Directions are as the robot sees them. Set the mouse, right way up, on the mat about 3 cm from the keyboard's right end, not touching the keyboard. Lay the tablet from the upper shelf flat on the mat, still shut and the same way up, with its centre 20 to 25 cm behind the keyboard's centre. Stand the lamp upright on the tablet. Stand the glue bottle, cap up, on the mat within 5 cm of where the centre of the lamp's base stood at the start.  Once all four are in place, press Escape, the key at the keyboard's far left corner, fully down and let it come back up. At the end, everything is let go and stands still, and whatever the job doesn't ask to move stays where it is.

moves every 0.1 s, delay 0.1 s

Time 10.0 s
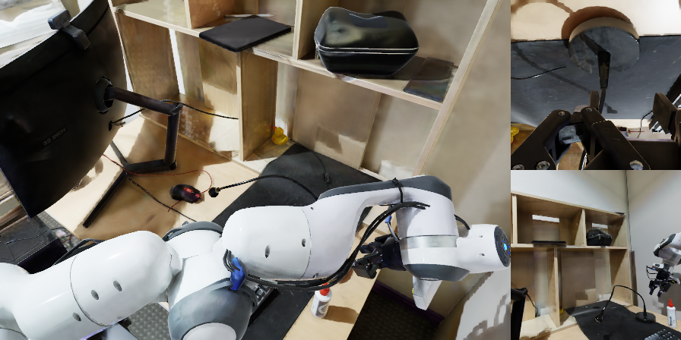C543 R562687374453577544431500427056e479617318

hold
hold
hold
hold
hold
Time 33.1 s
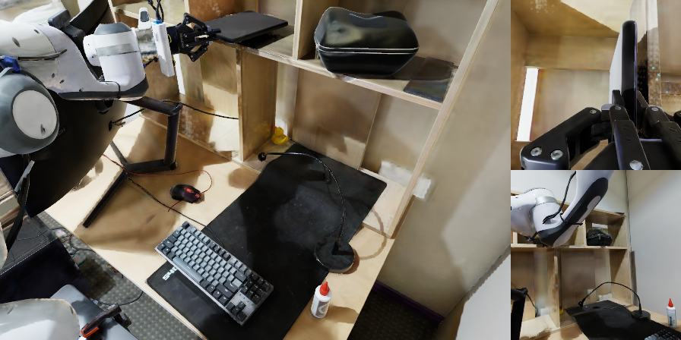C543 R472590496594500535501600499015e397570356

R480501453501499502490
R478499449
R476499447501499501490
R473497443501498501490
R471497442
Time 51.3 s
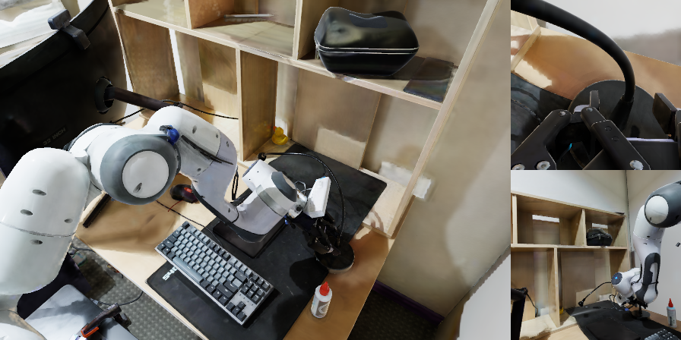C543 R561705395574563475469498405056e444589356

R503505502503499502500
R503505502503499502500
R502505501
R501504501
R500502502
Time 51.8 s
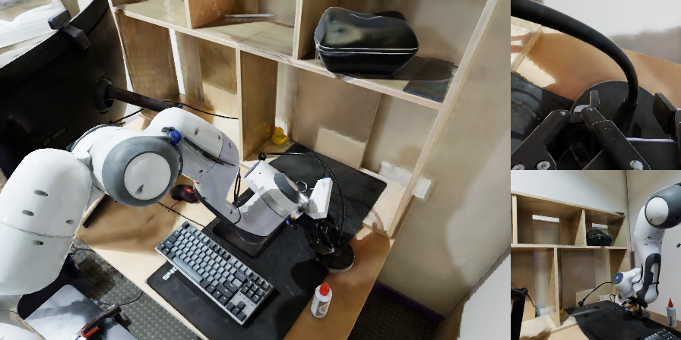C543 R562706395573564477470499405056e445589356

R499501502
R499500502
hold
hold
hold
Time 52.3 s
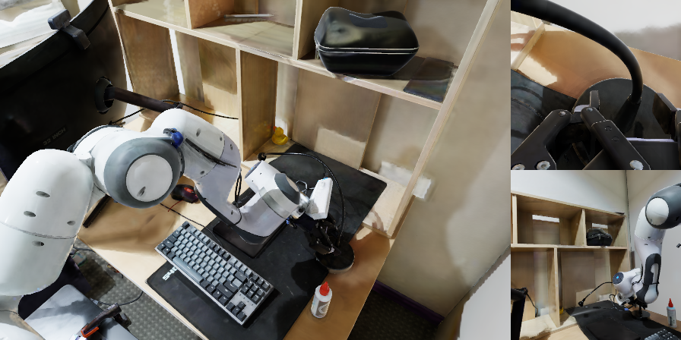C543 R561707396573565477470500405056e445590356

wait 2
R500499499499500500460
R500499499499500500460
R500499499499500500460
R500499499499500500460
R500499499499500500467
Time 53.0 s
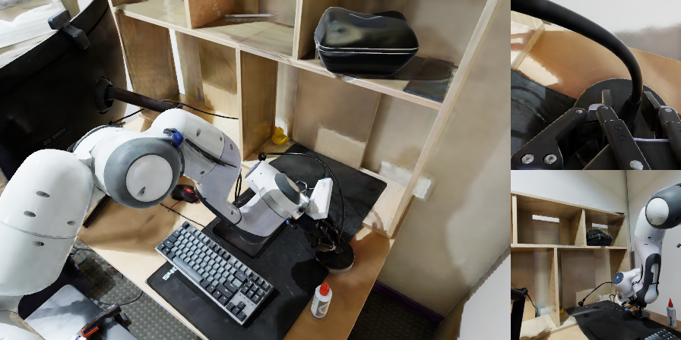C543 R561707396573565477471500404029e445590356

R500499499500500500476
R499500500500500500485
R499500500500500500485
R499499500500500500485
R499499500
R499499500
R499499500
R499499500
R499486500
R499473500
R494459501
R489445502
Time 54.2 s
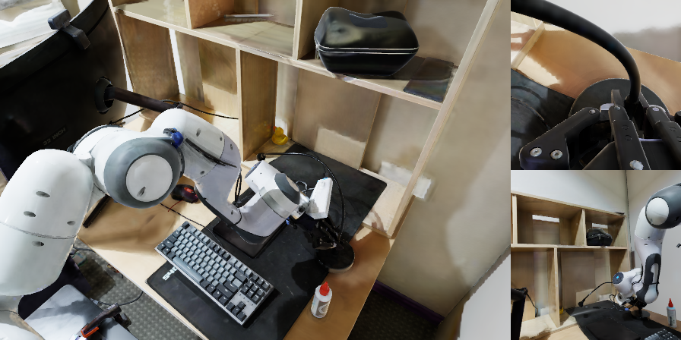C543 R561706396573565477471499404016e445589355

R475449506
R463459508
R452472511
R458481507
R459485509501504499490
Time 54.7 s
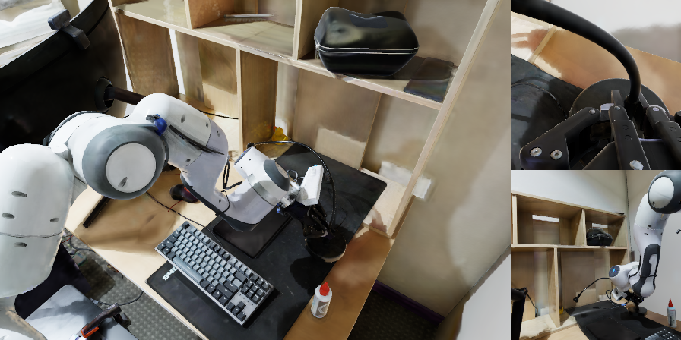C543 R552698400572566478473498404016e440581354

R461485509502504498490
R459484512502504498490
R468481509502504497490
R467480512502504497490
R465480514503504497490
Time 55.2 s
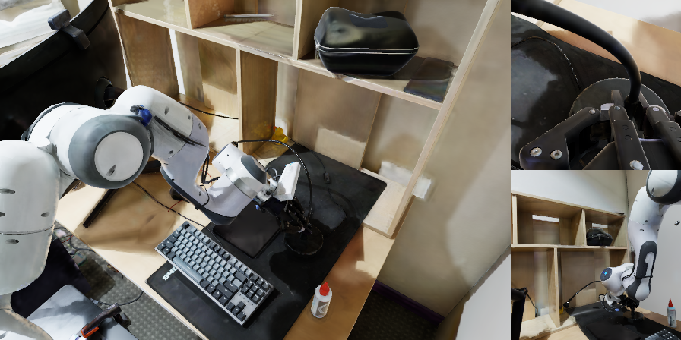C543 R538700405571566478473497404016e434579355

R462481517503504497490
R469480512503504497490
R468479514502504497490
R468479516502504497490
R465478519502504497490
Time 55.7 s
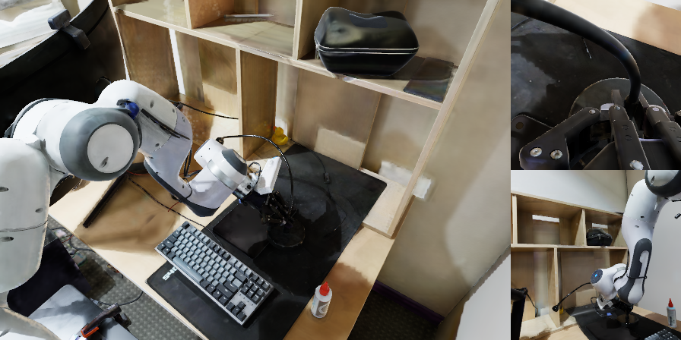C543 R525701412571567478473497404016e429577357

R472478515502504497490
R471477518502504497490
R471477520502504496490
R469476524502504496490
R476476521502504496490
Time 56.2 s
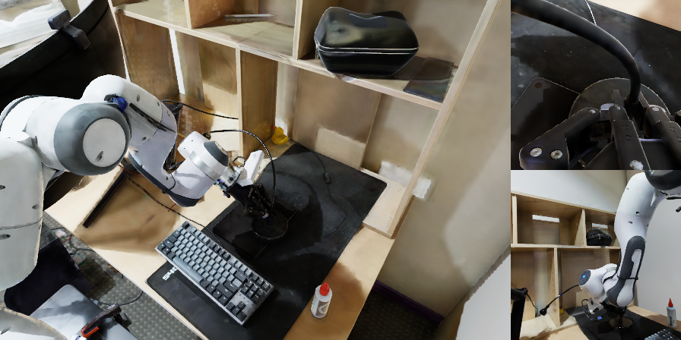C543 R512701420571567477473496404016e424577358

R479479522503503496490
R483482521503503496490
R486484520502504496490
R489486519502504495490
R494487515502504495490
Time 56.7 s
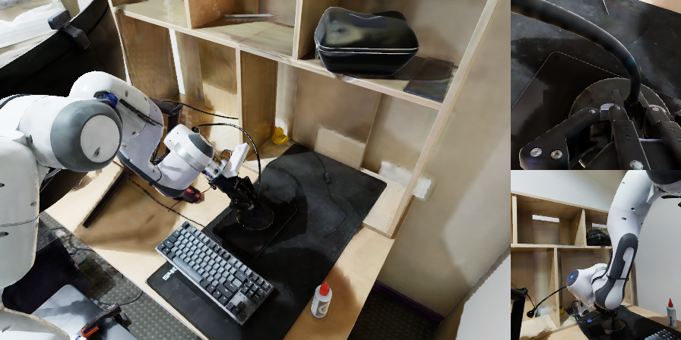C543 R502700427571567478473497404016e420577360

R499492510502503495490
R503495506502504496490
R506496503502504496490
R507496504502504496490
R507496504502503496490
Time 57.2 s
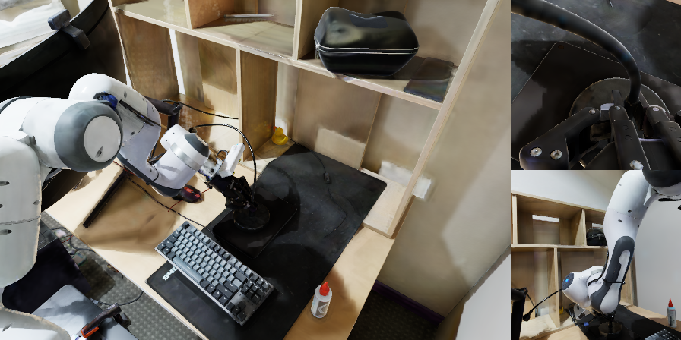C543 R499702429571567478473497404016e419579362

R506498504502503496490
R506500503502503496490
R506500503502503496490
R506500503502503496490
R506499503501502497490
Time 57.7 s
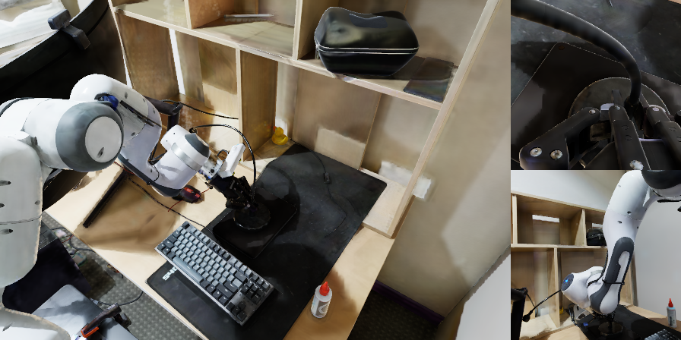C543 R499703429571566477472497404016e419580362

R506499503501502497490
R506499503501502497490
R506499503501502497490
R505499503501502497490
R504499502501501497490
R503499501
hold
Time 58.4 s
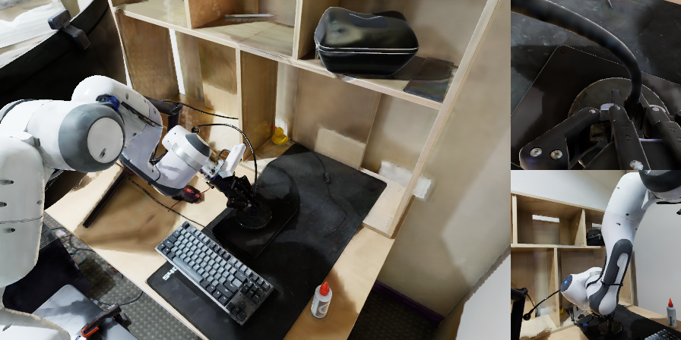C543 R500703430572565477470499404016e419581363

hold
hold
hold
hold
R500499500500500500535
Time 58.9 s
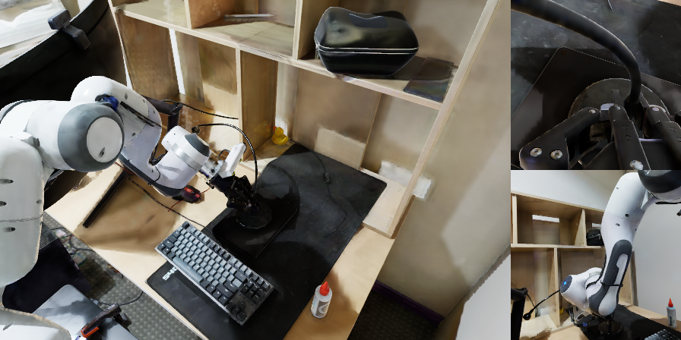C543 R500703430573564477470499405016e419581363

R500499500500500500535
R500499500500500500534
R497501498500500501524
R495503498500500502515
R495503498499500502506
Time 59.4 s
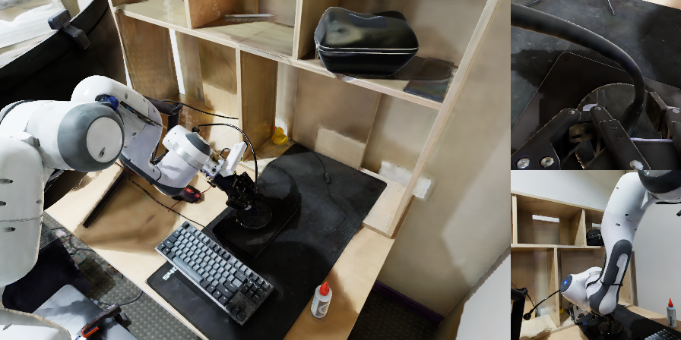C543 R502702431574564477470500405047e419581363

R495503498
R495503498
R496503497
R497502497
R498501498
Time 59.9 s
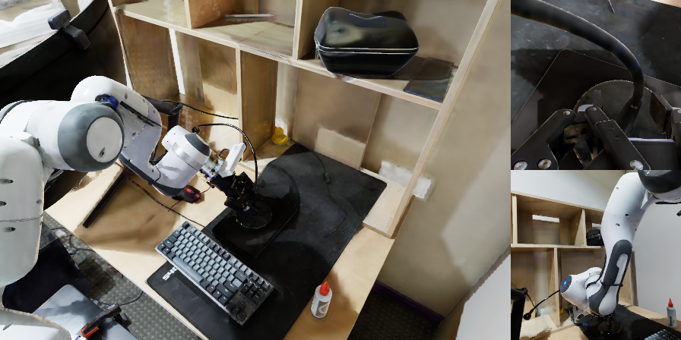C543 R501702430573564477471500404050e419581363

hold
hold
R488489503
R477478508
R466467512
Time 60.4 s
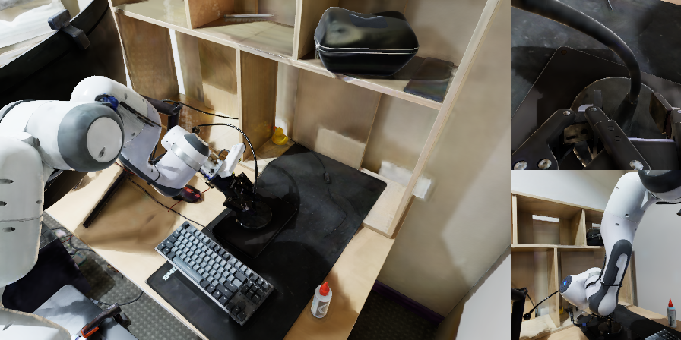C543 R499702430573565477470499405050e418581363

R460459514
R464461501504505500500
R472466486509512500500
R485475470513517501500
R495480459515521500500
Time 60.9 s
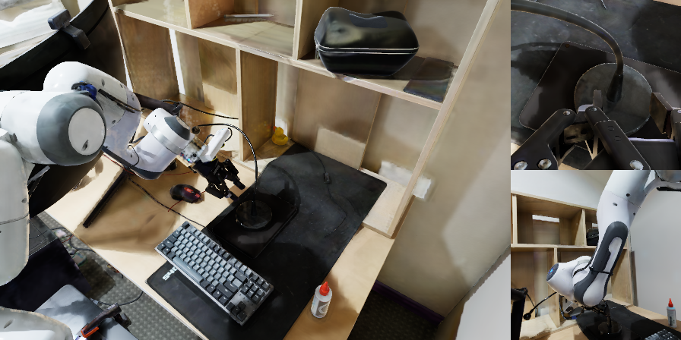C543 R487691433571566475464503407050e414574359

R501484454517523500505
R505486453518524500505
R507487455519524501507
R509488457519523501500
R511489459520523501507
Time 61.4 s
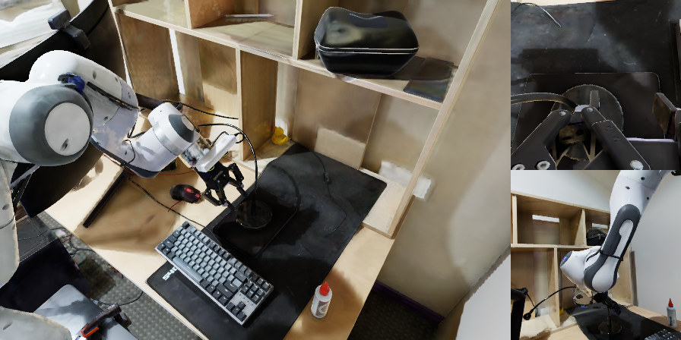C543 R489686418561572468440517422057e415565350

R512490461520523500500
R512491462520523500506
R513491463520523500500
R514491464521523500506
R515491465521523500500
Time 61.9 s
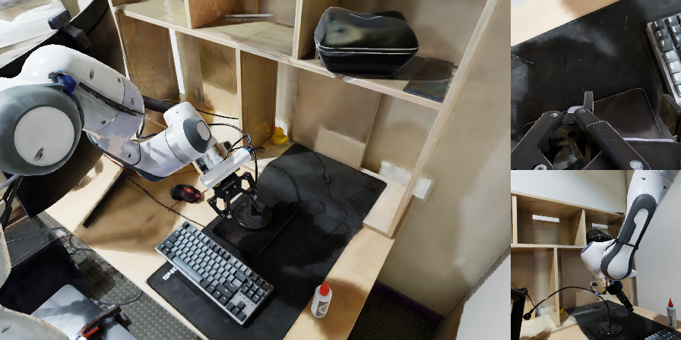C543 R495683403550580467420529447066e418559340

R516490465520523500507
R517490466520524500500
R518491467520524500506
R519491468520524500500
R520491469520523500506
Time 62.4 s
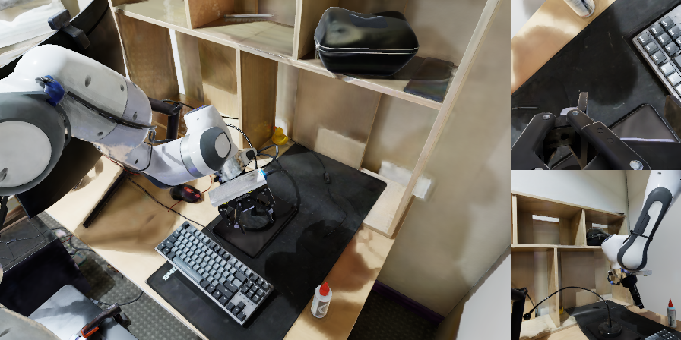C543 R502680390539587471408535480076e420554330

R520491470520523500500
R521491470519524499507
R521490470519524499500
R522490471519524499507
R523490472519524499500
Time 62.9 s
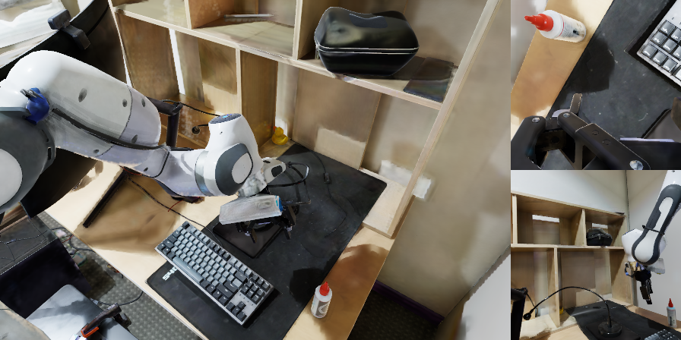C543 R511678378530593480407533514086e422551322

R523490472519524499500
R524490472518524499500
R524490472518524499500
R525490472518524499500
R525490471518524499500
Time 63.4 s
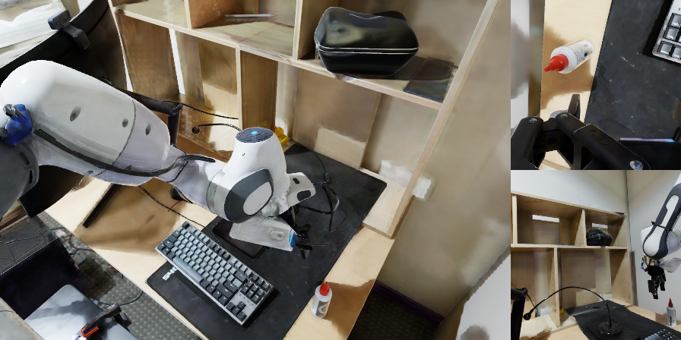C543 R520676367524597493415524547088e423550316

R525490471517523499500
R518491479512515499500
R517491480511513498500
R515491483511513498500
R515491482511513498500
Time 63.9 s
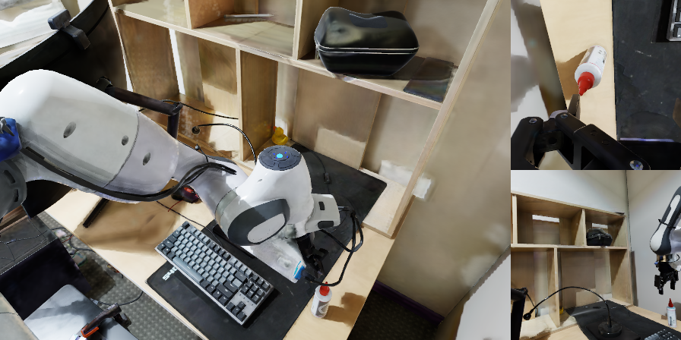C543 R528674359521598504430512571088e424550313

R513492485508509498500
R511493485506507498500
R510493487506506498500
R510493488505506498500
R510493487505506498500
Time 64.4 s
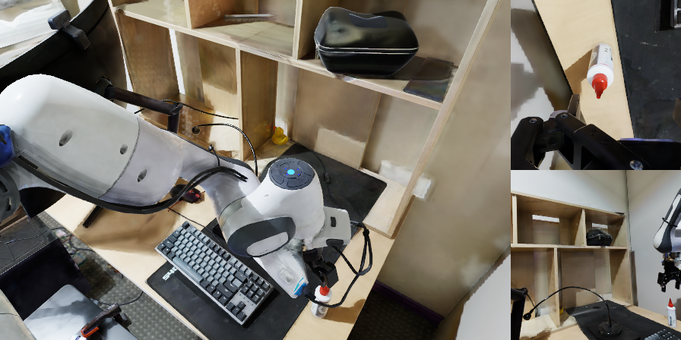C543 R531673355521597510440505580088e424549311

R510493487505505497500
R510493488505505497500
R510493487505505497500
R508494490503504498500
R506494492502502498500
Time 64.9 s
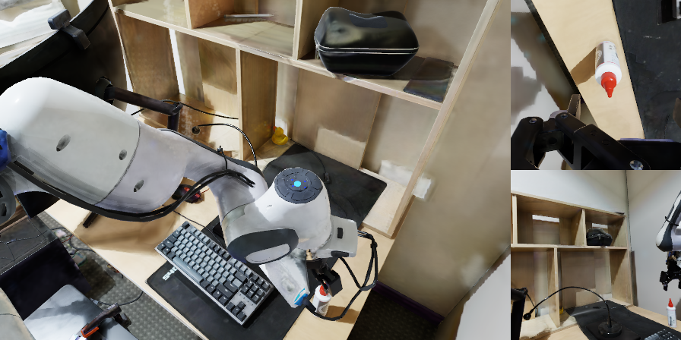C543 R533672352521597514446500584088e425549310

R505494494
R504495495
R504495495
R504495495
R504495496
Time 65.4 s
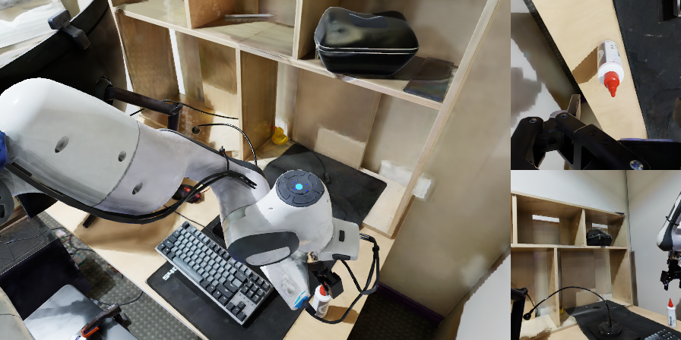C543 R534672351522597514447499585088e425549310

R502497497
R501499498
hold
hold
hold
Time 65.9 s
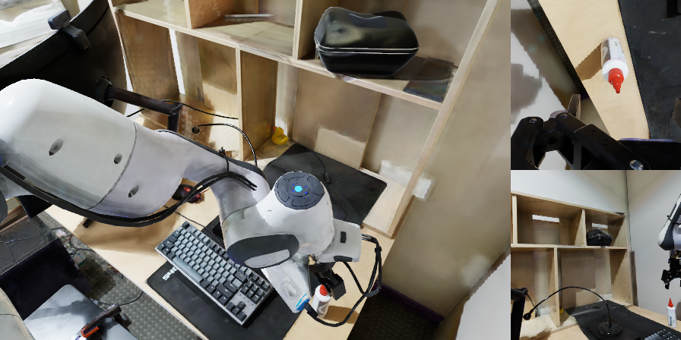C543 R534671350523596515447500585088e424549309

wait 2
R503515503500500500491
R507529504500500500491
R507530504499500500494
R510539505498500500493
R513544507498500500493
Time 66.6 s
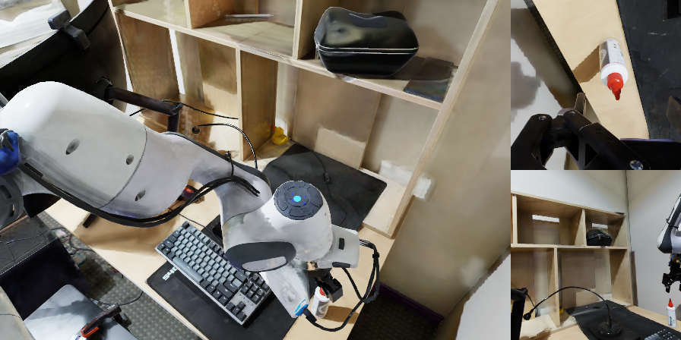C543 R534676350523596516447498585079e427550312

R514536506498500500493
R516537506
R518535506
R518534507
R515527506
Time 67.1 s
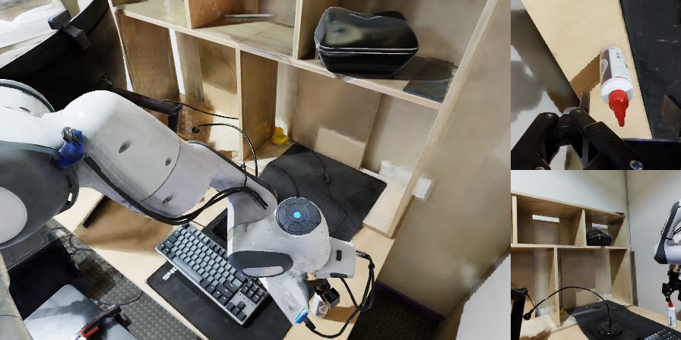C543 R536688352523596515447499585072e433555319

R514524506
R513521506
R512520506
R512519506
R511518506
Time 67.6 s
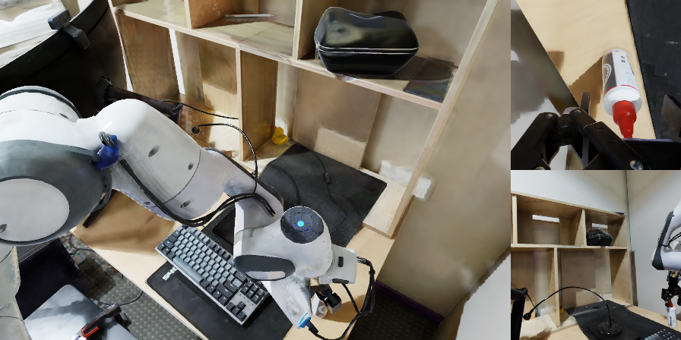C543 R538695352523596514447500585072e438559323

R511517506
R510516506
R510516506
R509514505
R508511505
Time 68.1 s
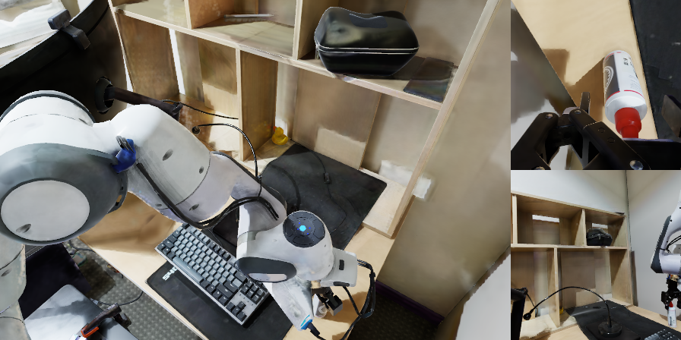C543 R539699353523596514447500585072e441561325

R507509505
R507507505
R506506505
R506506504
R505506503
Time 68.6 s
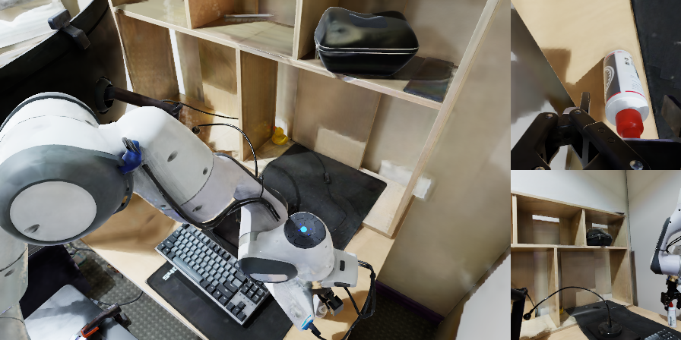C543 R540700354523596514447500585072e442562325

R504505502
R502503501
hold
hold
hold
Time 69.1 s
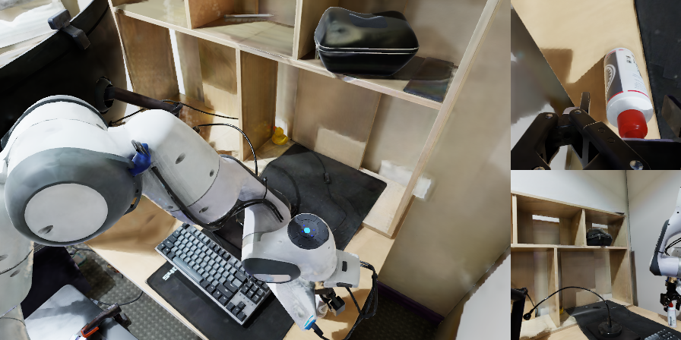C543 R541701354523596514447500585072e444563326

hold
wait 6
R499499500501500500460
R499499500501500500460
R499499500500500500460
R499498500500500500460
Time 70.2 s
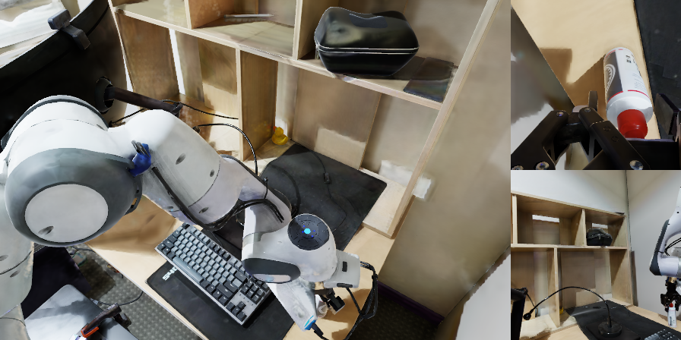C543 R542701354523596515447500585054e444563326

R499499500500500500460
R499499500500500500460
R499499500500500500460
R499499500500500500460
hold
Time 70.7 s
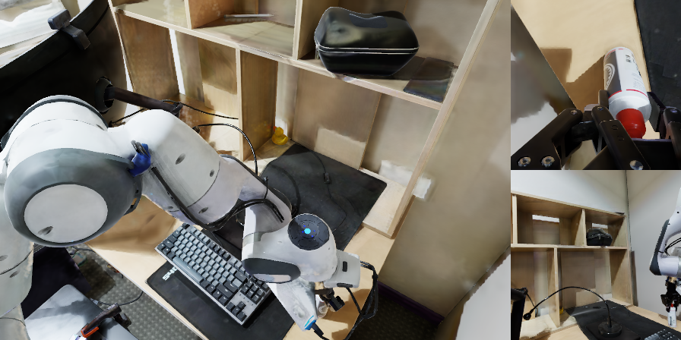C543 R541701354523596515447500585041e444563326

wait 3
R499486500
R500471500
R503469513
R505472527
R504482530
R508494537499501502490
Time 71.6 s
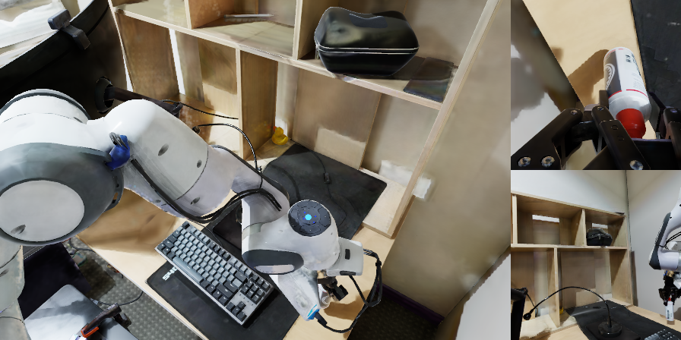C543 R543692358525596516446500584041e440560325

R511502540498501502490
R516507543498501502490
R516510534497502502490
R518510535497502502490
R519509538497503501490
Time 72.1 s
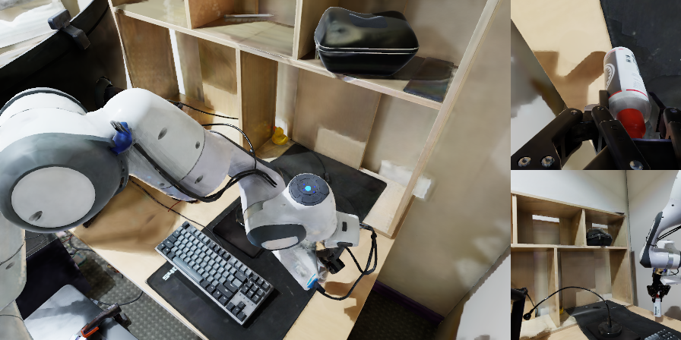C543 R543690373524596517445498583041e439562329

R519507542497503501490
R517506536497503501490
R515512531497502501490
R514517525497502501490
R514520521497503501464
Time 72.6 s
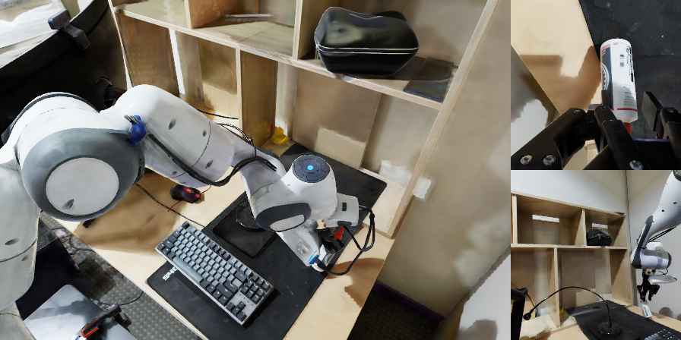C543 R545690386524596517445498584033e441566335

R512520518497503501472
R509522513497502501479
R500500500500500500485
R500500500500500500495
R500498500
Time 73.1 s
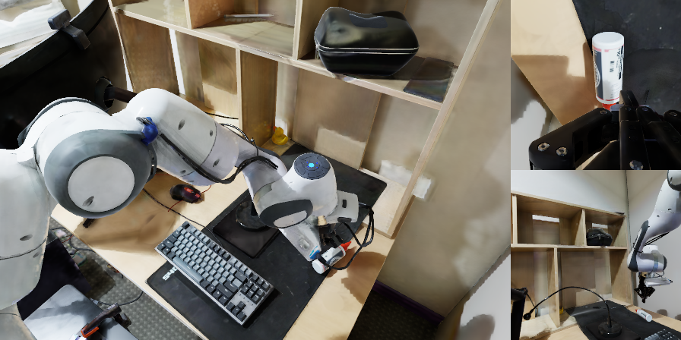C543 R547693390524596517446499584000e443569338

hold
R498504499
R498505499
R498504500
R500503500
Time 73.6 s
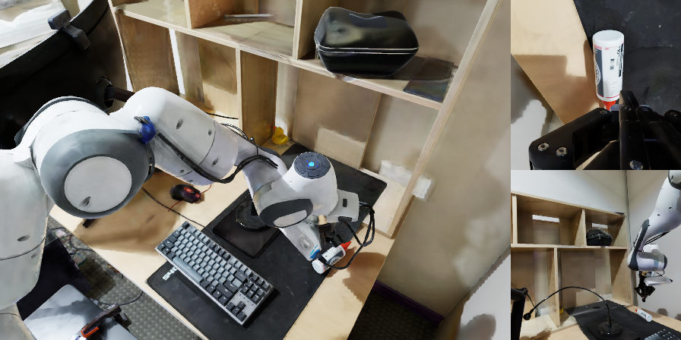C543 R547692390524596517446499584000e442569338

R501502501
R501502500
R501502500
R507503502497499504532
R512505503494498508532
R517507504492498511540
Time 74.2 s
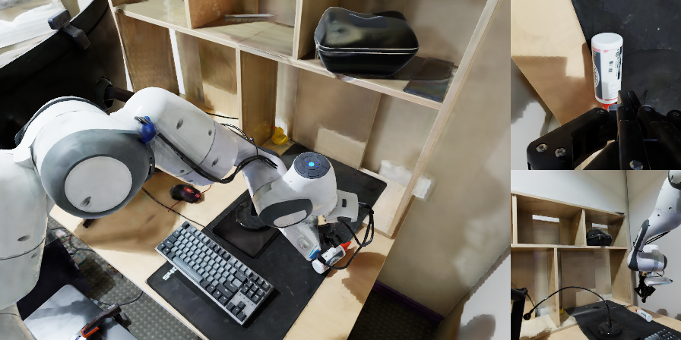C543 R546693390522596516445498584008e443569338

R523508505491499511540
R526513505491500512540
R527518507490500512538
R527526507489500513529
R527532508488500513520
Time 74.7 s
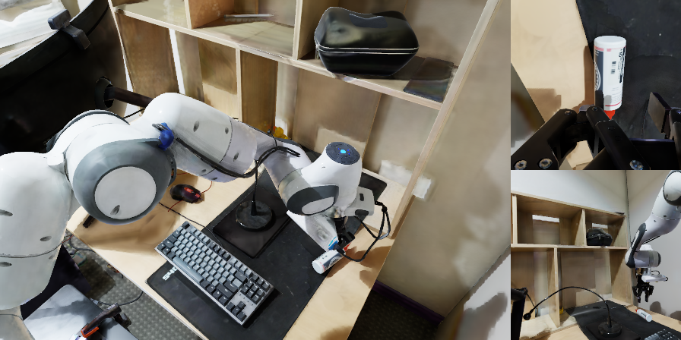C543 R550695391507599508442497581053e449578341

R525537509488499512511
R522540510489499511500
R518531510492500508500
R515529509493501506500
R513525508494501505500
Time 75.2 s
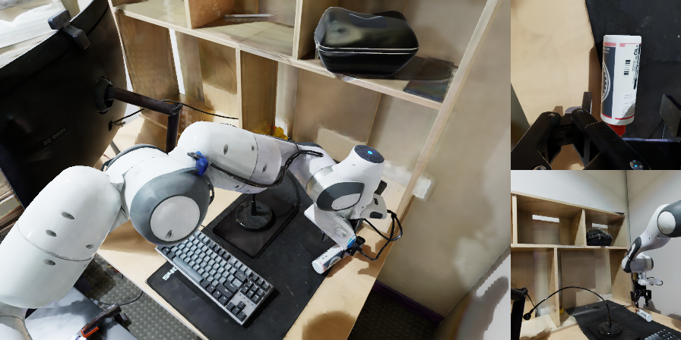C543 R555707393492600497439498580069e460596345

R511522507494501505500
R509517507495501503500
R508515506496501502500
R506514506496501502500
R504512505496501502500
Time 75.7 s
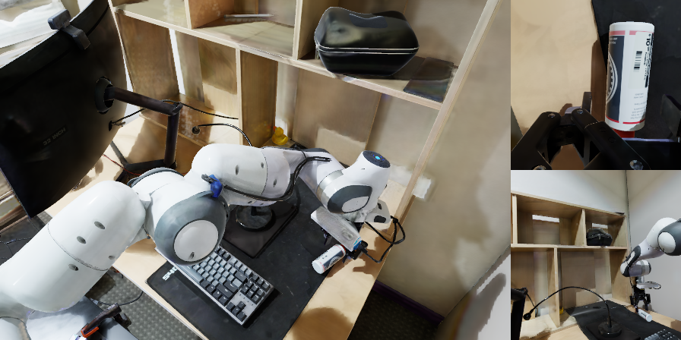C543 R557713394488599492439498579069e465609346

R504512505496502502500
R503512505496502502500
R503513505497501502500
R503512505497501501500
R502509504497501500500
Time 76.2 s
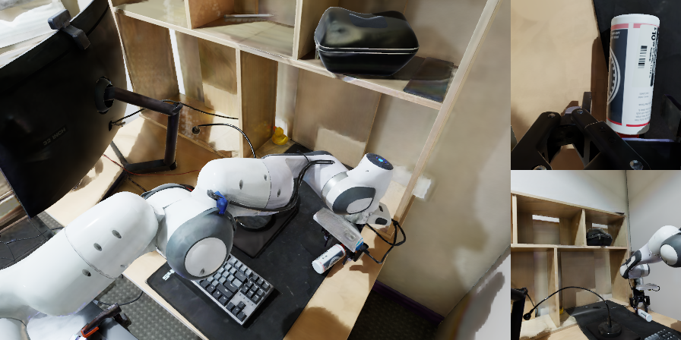C543 R558717394484598490438498579069e467618345

R501506504497502500500
R499503504498502500500
R499501504
R498501503
R498501503
